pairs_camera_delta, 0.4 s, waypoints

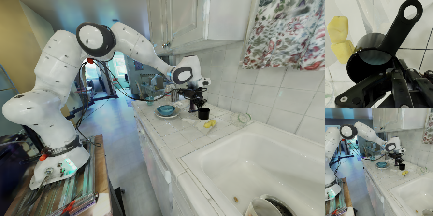R 257 7 707, 33 83 45, -44 -28 85, 5. Camera 585, -7 -92 -38

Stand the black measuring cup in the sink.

position x=-15 y=-12 z=-6 rotation rx=-0.6 ry=-1.1 rz=+1.2 grip=-5
